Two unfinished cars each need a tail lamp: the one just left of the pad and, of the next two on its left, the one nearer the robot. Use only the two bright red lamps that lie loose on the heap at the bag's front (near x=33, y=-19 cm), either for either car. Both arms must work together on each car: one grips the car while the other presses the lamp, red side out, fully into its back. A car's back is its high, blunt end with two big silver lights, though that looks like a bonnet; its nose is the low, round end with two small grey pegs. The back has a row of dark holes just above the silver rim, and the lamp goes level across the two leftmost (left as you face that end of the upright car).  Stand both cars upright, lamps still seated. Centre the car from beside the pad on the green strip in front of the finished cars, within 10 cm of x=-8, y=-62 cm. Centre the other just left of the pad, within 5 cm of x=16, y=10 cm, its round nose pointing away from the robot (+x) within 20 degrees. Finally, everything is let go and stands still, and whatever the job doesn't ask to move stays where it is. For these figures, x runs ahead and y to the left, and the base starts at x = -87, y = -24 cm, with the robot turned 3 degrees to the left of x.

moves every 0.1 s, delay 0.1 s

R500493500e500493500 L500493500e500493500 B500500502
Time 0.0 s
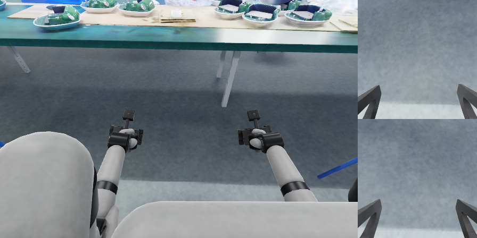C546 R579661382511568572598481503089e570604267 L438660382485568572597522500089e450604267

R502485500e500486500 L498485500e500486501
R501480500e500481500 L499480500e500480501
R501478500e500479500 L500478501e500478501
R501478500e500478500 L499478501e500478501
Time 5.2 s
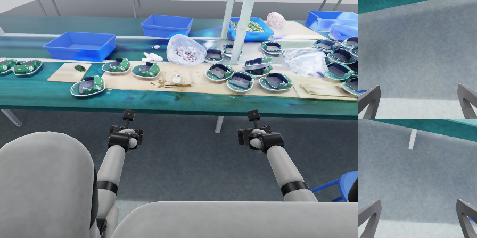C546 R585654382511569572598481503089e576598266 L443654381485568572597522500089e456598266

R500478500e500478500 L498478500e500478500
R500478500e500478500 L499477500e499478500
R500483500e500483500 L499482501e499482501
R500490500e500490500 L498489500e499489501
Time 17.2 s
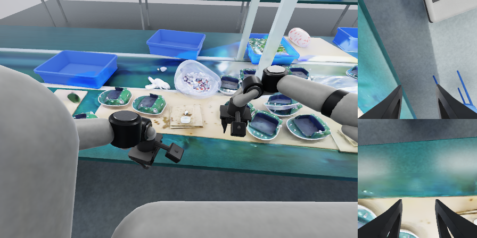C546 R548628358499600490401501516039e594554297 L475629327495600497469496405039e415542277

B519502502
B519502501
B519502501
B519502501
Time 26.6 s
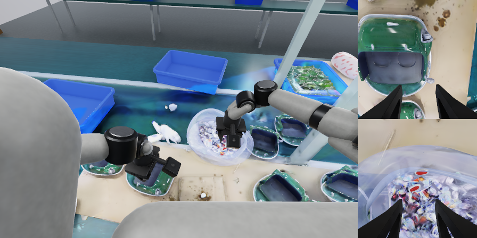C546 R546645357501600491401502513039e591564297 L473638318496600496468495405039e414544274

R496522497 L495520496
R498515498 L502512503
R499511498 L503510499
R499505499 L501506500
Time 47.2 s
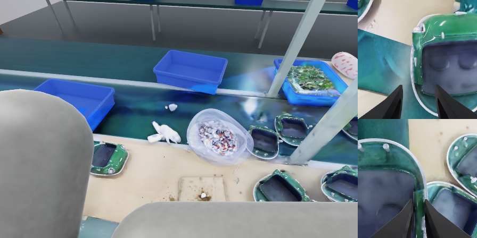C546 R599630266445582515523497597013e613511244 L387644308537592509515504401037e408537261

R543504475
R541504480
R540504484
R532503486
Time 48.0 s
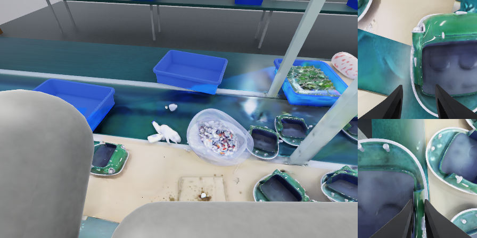C546 R626634252445582515523498597013e618525250 L387645308537592509515504401037e408537261

R501497501
R501497501
R501497501
R501498501
R501498501
R501498501
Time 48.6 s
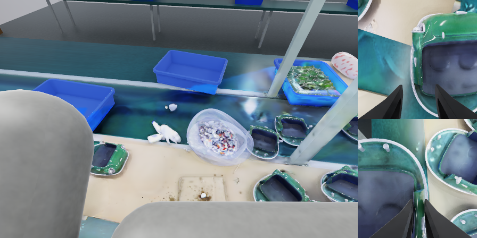C546 R626634252445582515523497597013e618525250 L387645308537592509515503401037e408537261

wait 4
R502503502 L504505500502500500500
R502508504 L508510501504499500500
R502518506501500500490 L512515500504500500500
R500527508 L515518499503501499500
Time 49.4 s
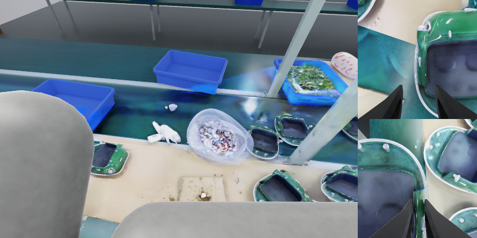C546 R627635253445582515523497597013e618527251 L387647309536592514517508402037e408538262

R499532506 L514517500
R498534503 L511516500
R498530500 L508512501
R497526500 L505510501
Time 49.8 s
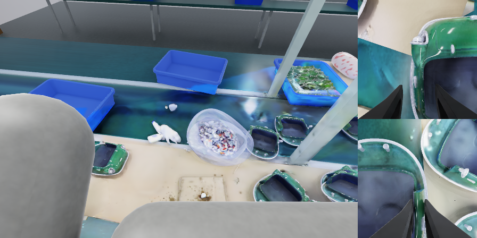C546 R627647255445582516523496597013e619538253 L392654309537592515516510402037e408542262

R498519499 L502505501500500500463
R499514499 L501501501500500500463
R499509499 L500499500500500500478
R499506500 L501499500500500500487
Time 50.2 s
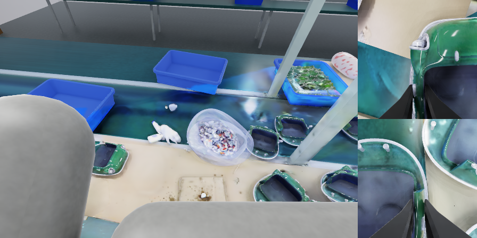C546 R627654255445582516523496597013e619546254 L393656310537592515516510402014e409544263

R500503500501500500525 L501499500500500500487
R500502500501500500525 L501499500500500500487
R499501499500500500521
R498502501
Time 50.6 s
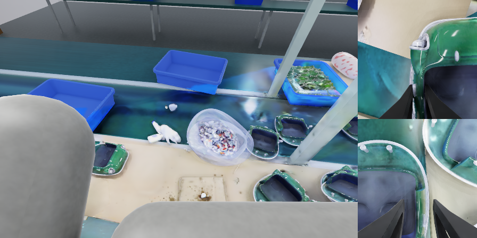C546 R627654255445582517523495597036e619547254 L393656310537592515516510402014e409544263

R498502501
R498502500
hold
L500496500
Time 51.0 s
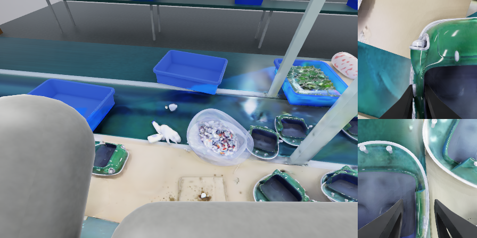C546 R627655255445582517523495597037e619547254 L392656310537592515516510402014e409543263

L500492499
R505493498 L501482500
R510486497 L500472501
R518474494499500497500 L502464505
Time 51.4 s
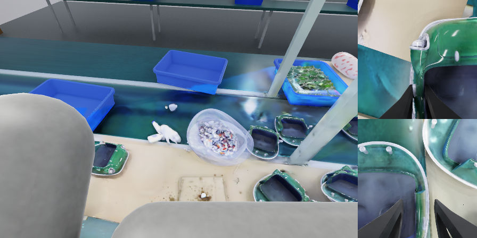C546 R627654255444581517523496597037e619545254 L394652309537592515516510402014e408539261

R527466492497501495500 L507463506
R532459491496502493500 L520470510499502498490
R532458491495503491500 L528478513499502498490
R529462492495502491500 L539486517500503497490
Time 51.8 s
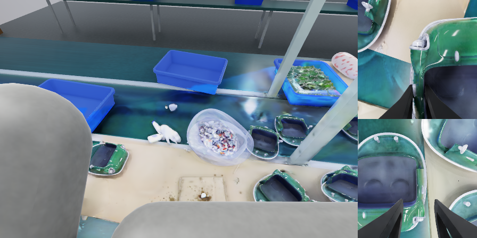C546 R636642252450586514524498597037e620537253 L398642312537592515516510402014e409530259

R527467494496502492500 L544491518500504497490
R514481497498502495500 L545494520499504497490
R504493498 L547495520499504497490
R500498499 L550495520499504496490
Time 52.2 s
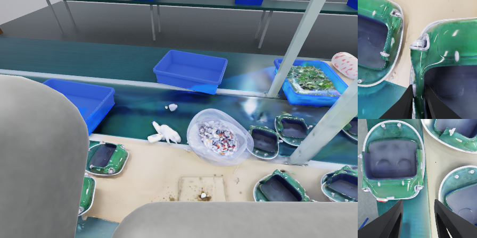C546 R645632250458590511526500597037e618527251 L414639319539591513513509401014e409527258

L550495519499504496490
L549495520499504496490
L551495520499504496490
L551495520499504496490
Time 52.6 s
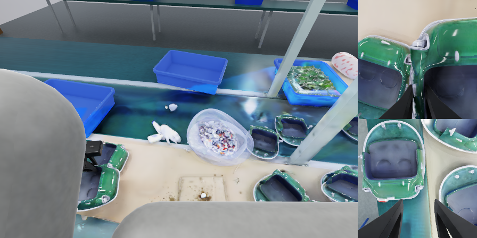C546 R644632250458590511526500597037e618527251 L432639327542590511510508401014e410529261

L552494520499504496490
L551495519499504496490
L552494520499505496490
L552493521499505496490
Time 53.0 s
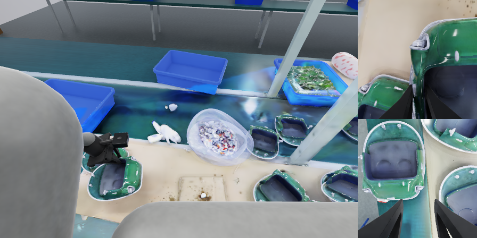C546 R644632250458590511526500596037e618527251 L451639334545589508507506400014e411534267

L553492522500505496490e505520517
L549493519500504496490e505520516
L544496514499504496490
L532499505498504497490
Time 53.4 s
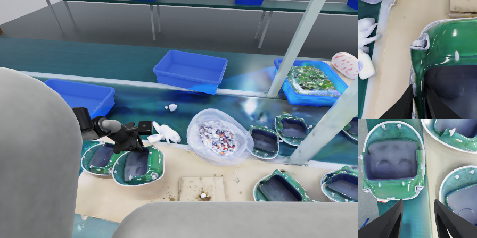C546 R644632250458590511526500596037e618527251 L469637344548587507503507400014e413541274

L525497506499503497490
L512497504
L504497502
L501497500
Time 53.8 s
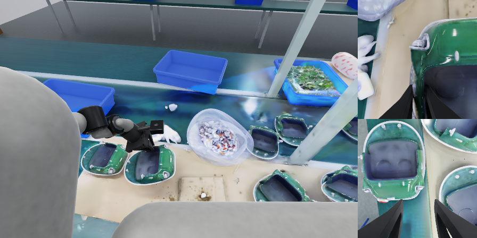C546 R644632250458590511526500596037e618527251 L477637345550586505501505400014e415545277

L501497501
L501497501
L501498501
L502498500
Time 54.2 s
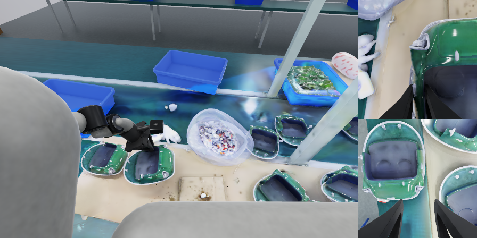C546 R644632250458590511526500596037e618526251 L476637345550587504501505400014e415545277

L502498500
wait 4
R488496510502493498500
R476492520505487496500
R465485533509480494500
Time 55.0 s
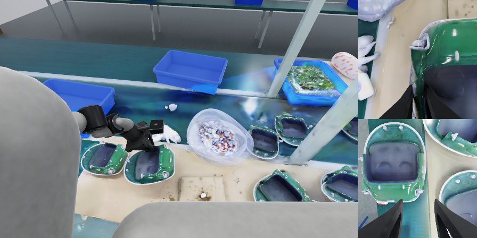C546 R640632251459591509520499598037e617522250 L476637345550586504501505400014e415545277

R462482538510477491500
R457480542511475490500
R456480541511474490500
R456481539510474490500
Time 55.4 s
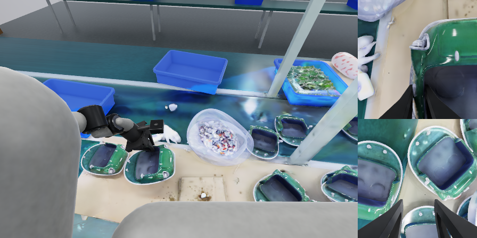C546 R622627267466594509487485598037e611507242 L477637345550586504501505400014e415545277

R456482540510473490500
R455483540510473490500
R456483541511473490500
R458487546511473490500
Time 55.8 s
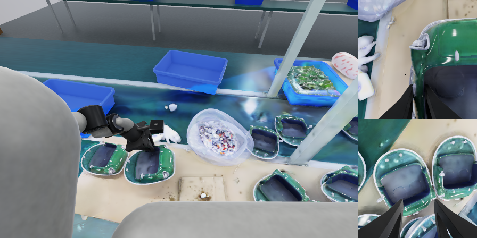C546 R602621282474596511450477583037e608501235 L476637345550586504501505400014e415545277

R459492549511473490500
R458500552511472491500
R458505553510471491500
R460509555510471491500
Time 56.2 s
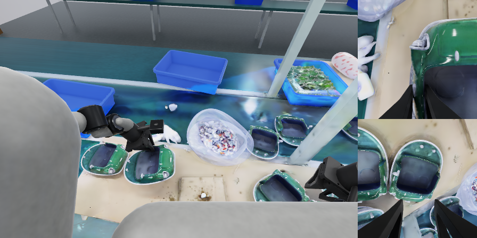C546 R587619302483597516420477555037e611506240 L476637345550586504501505400014e415545277

R457511555511471492500
R457514553510472492500
R459514553510473491500
R458514553510472491500
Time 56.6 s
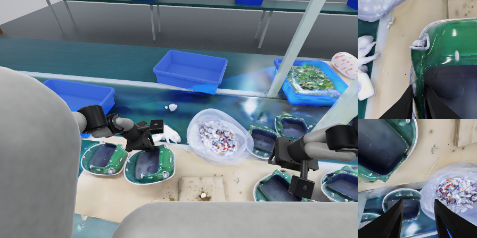C546 R572623324489596525403484517037e616522256 L476637345550586504501505400014e415545277

R457514552509472492500
R461517548508476493500
R465519545507480494500
R474527534505486496500
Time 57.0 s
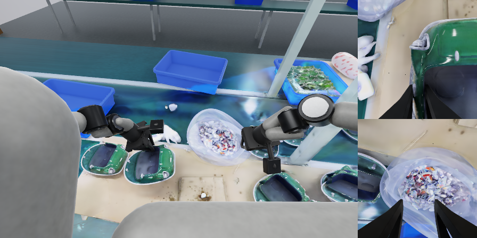C546 R558630345491594533402497481037e614540274 L476637345550586504501505400014e415545277

R479531528503491499500
R485535518500495500500
R490534515
R491529511
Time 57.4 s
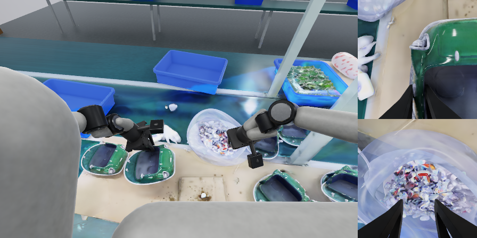C546 R552645356491593536404502471037e606554284 L476637345550586504501505400014e415545277

R493526510
R493519509
R494514508
R496507505
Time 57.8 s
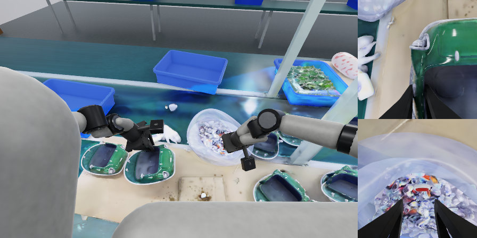C546 R550654358491593535404502471037e602561286 L476637345550586504501505400014e415545277

R498501503
R499499502
R499499503
R499499503
R499499502
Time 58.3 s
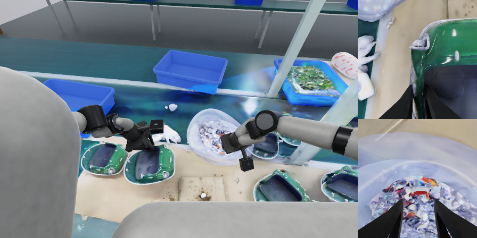C546 R550654359491593535404501471037e601562287 L476637345550586504501505400014e415545277

hold
hold
hold
hold
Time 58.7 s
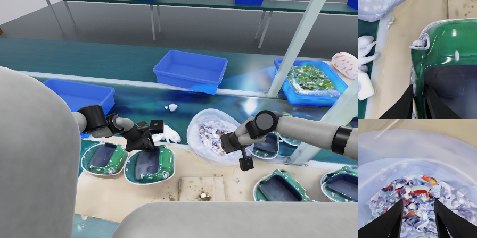C546 R550654359490593535404501470037e601563287 L476637345550586504501505400014e415545277

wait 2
R499502501
R498506501501501500500
R497509501
R498510502
R499509503
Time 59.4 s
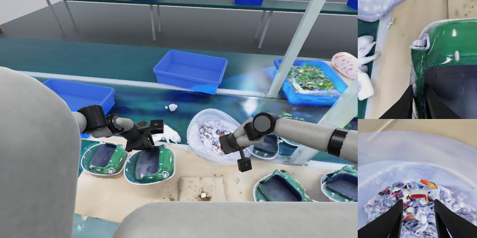C546 R549658360491593535404502471037e600565287 L476637345550586504501505400014e415545277

R498507504
R499505504
R499503503
hold
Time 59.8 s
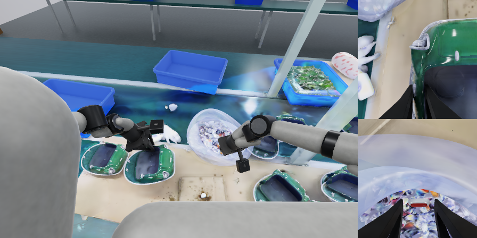C546 R549660361491593535404501471037e598566288 L476637345550586504501505400014e415545277

hold
hold
hold
R500500501500500501463
R500500500500500500463
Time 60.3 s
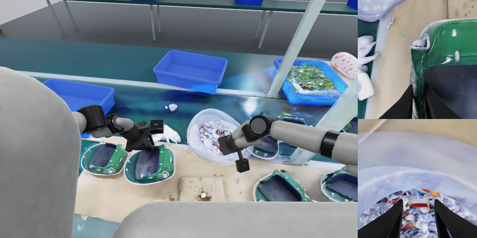C546 R548660361490593536404501471030e598567288 L476637345550586504501505400014e415545277

R502500500500501499476
R502499499500501500476
R501499499500500500476
R501495498
R502491496
R504482493
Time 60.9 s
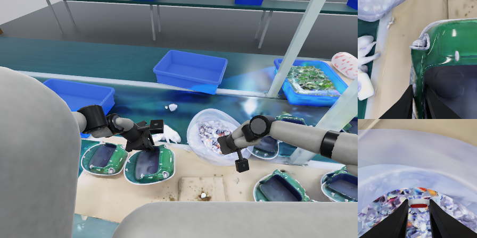C546 R548660361489593536404500471024e599566288 L476637345550586504501505400014e415545277

R505476490
R505468488499501500490
R506465486498503500490
R502469483494507503490
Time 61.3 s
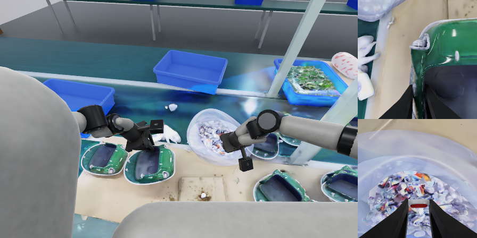C546 R548650357488593535404499472024e603560285 L476637345550586504501505400014e415545277

R499474482492511505490
R493482483489516508490
R489487485487520510490
R487490486486522511490
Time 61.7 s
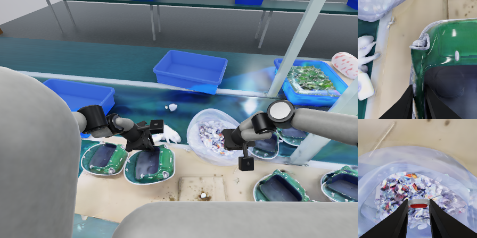C546 R546642349485596525401487492024e607554283 L476637345550586504501505400014e415545277

R486491485486522512490
R486492484486522512490
R486493483485522512490
R486493483484522512490
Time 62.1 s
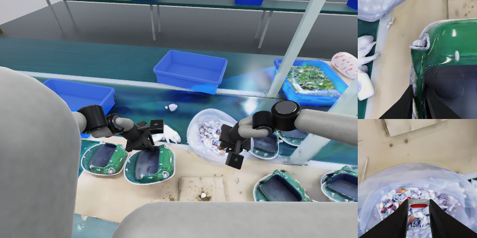C546 R539638344474596513408471528024e609554281 L476637345550586504501505400014e415545277

R486493483484522512490
R485493483485522512490
R485493483485522512490
R484493482485522513490
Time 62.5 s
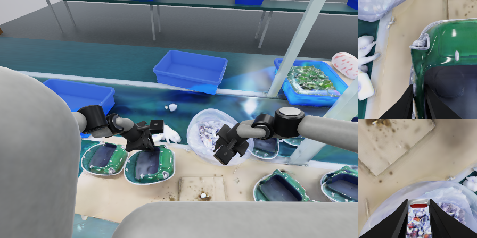C546 R532635337458591502432467566024e611554278 L476637345550586504501505400014e415545277

R485493482485522513490
R483493482485522513490
R483494481484522513490
R483493481484522513490e505506488
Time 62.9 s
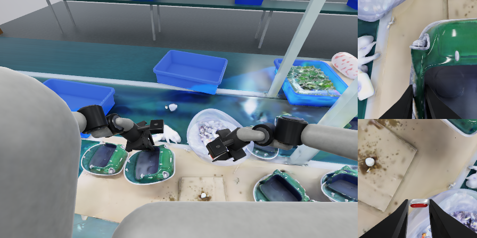C546 R525633332443582500463474589024e613555274 L476637345550586504501505400014e415545277

R484494481485522513490e505506488
R484493484486523513490
R485493485485522512490
R483494487487519510490
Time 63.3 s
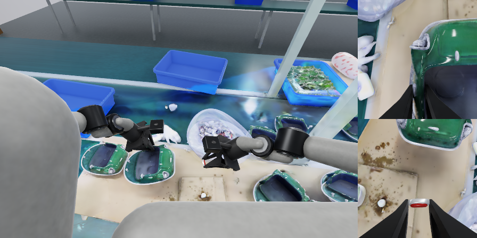C546 R518631325429571504498491600024e614558270 L476637345550586504501505400014e415545277

R481496490489516509490
R478499494493510507490
R475501497496506505490
R476500500498503503490e489511511
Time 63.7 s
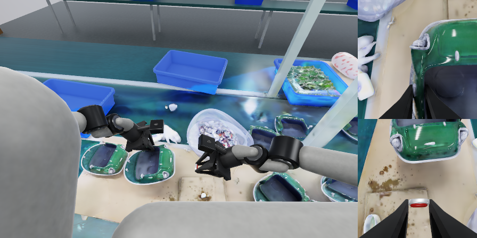C546 R512631322425566509513502599024e613562269 L476637345550586504501505400014e415545277

R480502501e490508512
R489499502
R495495505
R499497502
